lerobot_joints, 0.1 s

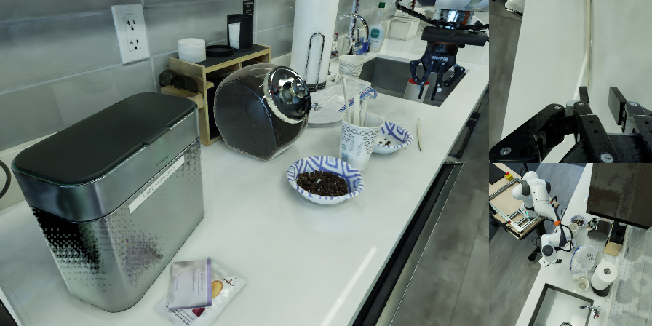R joints -1 37 -31 -87 24 112 14, 609 -279 80, -8 11 -99, 81 59 0, 27. Camera 78 571 401, 75 -38 -54, -45 -89 1
{"j1.pos": -1.4, "j2.pos": 37.2, "j3.pos": -31.3, "j4.pos": -87.4, "j5.pos": 23.6, "j6.pos": 112.4, "j7.pos": 14.4, "grip.pos": 31}

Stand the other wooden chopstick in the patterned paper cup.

{"j1.pos": -2.0, "j2.pos": 37.6, "j3.pos": -30.8, "j4.pos": -88.2, "j5.pos": 23.6, "j6.pos": 113.1, "j7.pos": 11.4, "grip.pos": 31}
